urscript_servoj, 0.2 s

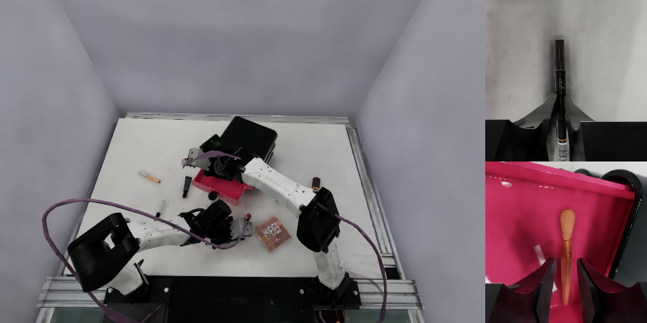R joints 49 120 109 -48 12 -36, 376 39 160, 51 27 -82, 86 -23 46, 21. L joints -53 91 38 -5 18 25, 168 25 18, 7 -59 -80, -99 -13 1, 10. Camera -99 0 938, 55 -2 -84, 0 -100 3
servoj([0.8556, 2.0884, 1.9103, -0.8310, 0.2103, -0.6221]) # right
rq_move(194) # right
servoj([-0.9267, 1.5884, 0.6712, -0.0899, 0.3181, 0.4278]) # left
rq_move(228) # left

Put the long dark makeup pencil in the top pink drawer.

servoj([0.8555, 2.0588, 1.9141, -0.8642, 0.2121, -0.6186]) # right
rq_move(192) # right
servoj([-0.9271, 1.5928, 0.6663, -0.1072, 0.3102, 0.4328]) # left
rq_move(255) # left
